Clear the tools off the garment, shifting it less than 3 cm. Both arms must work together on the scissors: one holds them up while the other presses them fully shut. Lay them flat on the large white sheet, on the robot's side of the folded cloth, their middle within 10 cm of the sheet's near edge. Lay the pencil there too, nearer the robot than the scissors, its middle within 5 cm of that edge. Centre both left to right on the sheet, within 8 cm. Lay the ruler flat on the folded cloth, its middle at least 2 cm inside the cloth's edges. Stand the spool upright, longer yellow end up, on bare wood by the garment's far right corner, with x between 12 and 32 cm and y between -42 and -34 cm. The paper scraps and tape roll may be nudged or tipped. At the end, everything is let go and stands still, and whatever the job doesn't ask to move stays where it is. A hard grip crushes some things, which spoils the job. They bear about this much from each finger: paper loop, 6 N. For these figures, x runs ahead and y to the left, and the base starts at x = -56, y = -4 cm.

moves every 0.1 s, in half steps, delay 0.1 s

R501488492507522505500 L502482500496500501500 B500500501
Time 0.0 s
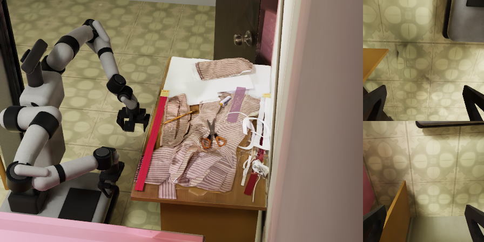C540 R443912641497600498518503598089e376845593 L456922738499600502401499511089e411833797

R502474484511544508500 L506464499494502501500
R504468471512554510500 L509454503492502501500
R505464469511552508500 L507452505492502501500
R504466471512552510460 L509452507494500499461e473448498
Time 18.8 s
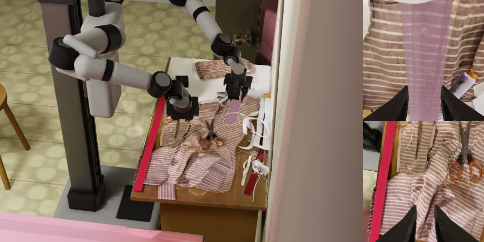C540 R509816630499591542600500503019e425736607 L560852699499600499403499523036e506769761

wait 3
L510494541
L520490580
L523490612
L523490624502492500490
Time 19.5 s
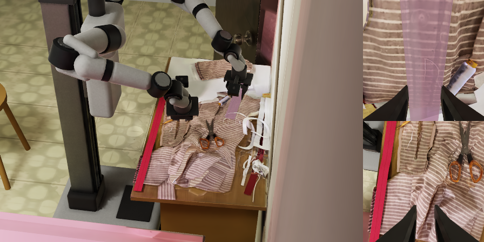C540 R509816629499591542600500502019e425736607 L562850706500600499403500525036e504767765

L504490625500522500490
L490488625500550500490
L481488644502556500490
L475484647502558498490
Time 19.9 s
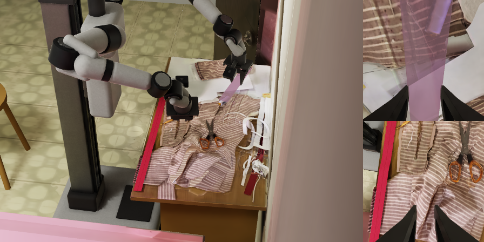C540 R509816630499591542600500502019e425736607 L562849728499600498412500548036e497762780

L471486646502560498490
L470486638500560500490
L480500612500546500490
L487512591500532498490
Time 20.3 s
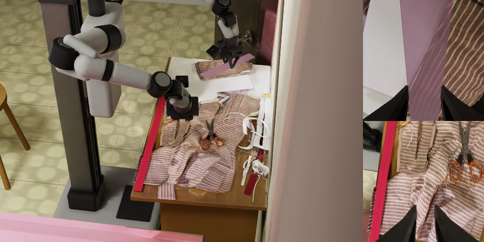C540 R509816630499591542600500503019e425736607 L556846754500600500443500582036e487757791

L484538543498516500490
L488550516
L497540505
L498526502
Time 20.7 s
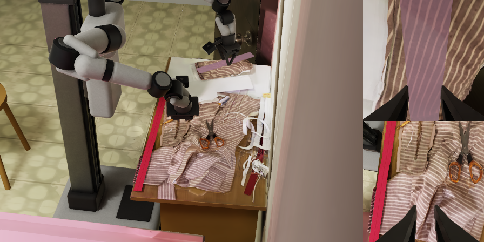C540 R509816630499591542600500503019e425736607 L554852763500600500452500588036e485758793

L499512496
L499506492
L499502496498500500517
L499502496498500500517
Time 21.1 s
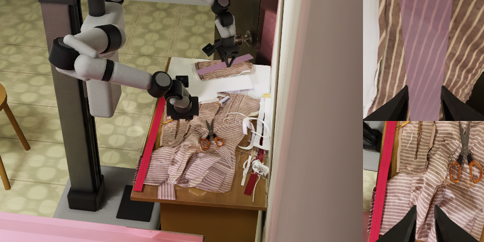C540 R509816630499591542600500503019e425736607 L554854764500600501451499587037e485759793

L499502496498500500512
L499502496
hold
hold
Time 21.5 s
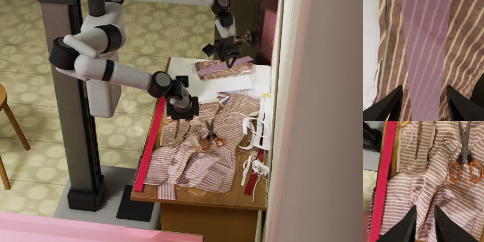C540 R509816630499591542600500503019e426737606 L554854764500600500451500587051e485760793

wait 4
R524526509500486500500 L500488500
R549554517500470500500 L498476500
R558572526504464501492 L501452504
R555574528507464503492 L501430504
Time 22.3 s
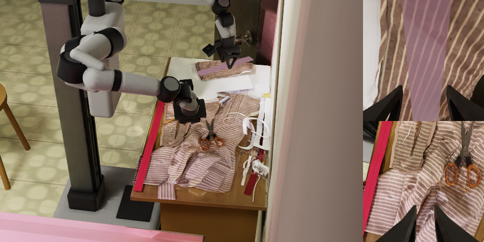C540 R515823631494591540599500516017e432749601 L554853762500600500452500588051e485759793

R555568528506464501500 L499424510494488503500
R555564530506464499500 L496426515489476508500
R543558528504474499500 L490436516482464513500
R534552525504484499500e548552521 L490440514476454518500
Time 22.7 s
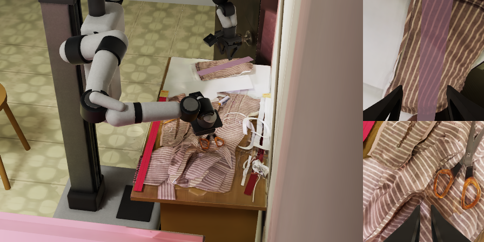C540 R525838635482591539592501540011e444778598 L553841760495599491444505582051e482754794

R515550520502492500500e528514514 L490442518474450518500
R510540511 L491440520474450518500
R513510504499500494500 L488438516474452518500
R506500501 L490438514472452518500
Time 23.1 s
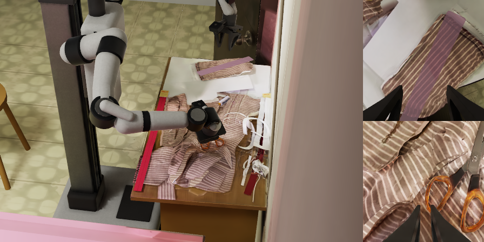C540 R527848638479590538590502544011e450785601 L551831760488594468418509557051e477751797

R504498499e506476501 L488440512472452518500
R504498499e508470501 L486440512473452520500
R507490495 L483440511473452520500
R513484490 L483442511473452520500
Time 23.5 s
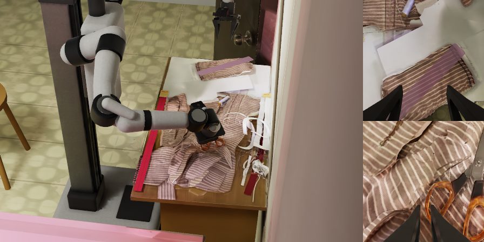C540 R526850639478590538589502545011e451783601 L550819760491583445403505523051e471747799

R503494495 L490462512485472510500
L498482512496490501500
L499492506
L497494507
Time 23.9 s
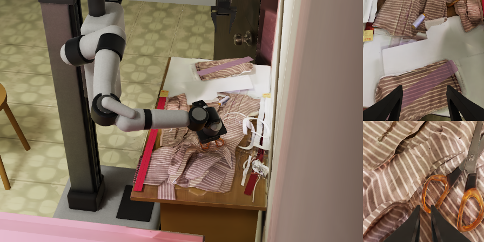C540 R527848638480590538590501545011e451782601 L549814760495576436400500507051e466745801

L497494507
L497494507
L497494507
L499496504
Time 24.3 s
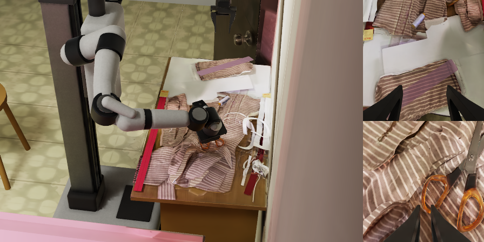C540 R527848638480590538590501545011e451782601 L548814761496577436400500507051e465745801

hold
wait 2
R498504502
R497510507
R495514507
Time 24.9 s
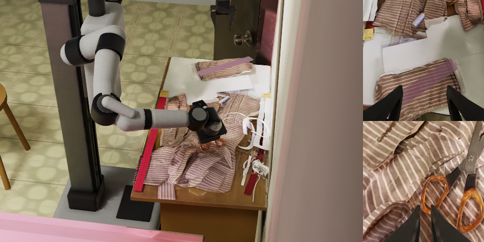C540 R527849639480590538590501544011e451782601 L548814761496577436400500506051e465745801

R495514507
R493516507e505490503
R495516507e507488503
R502510500
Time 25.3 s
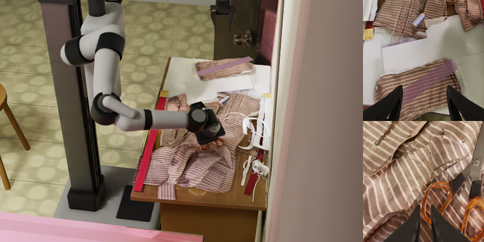C540 R525852640479590539590502544011e451782601 L548814761496577436400500506051e465745801

R510502499
R505502503
R503500504
hold
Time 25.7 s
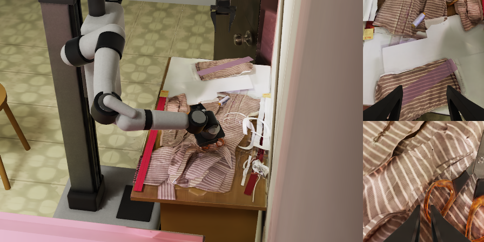C540 R526853639480590538590502544011e452781601 L548814761496577436400500506051e465745801

hold
hold
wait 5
R500502502
R500506502
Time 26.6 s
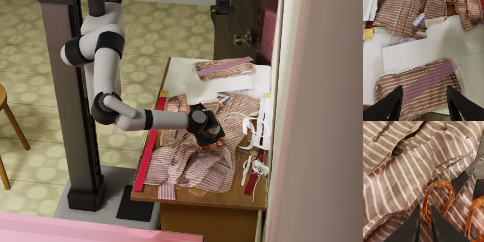C540 R526853640480590538590501544011e452781601 L548814761496577436400500506051e465745801

R500508502
R498510502
R498510500
R498510500e505492503
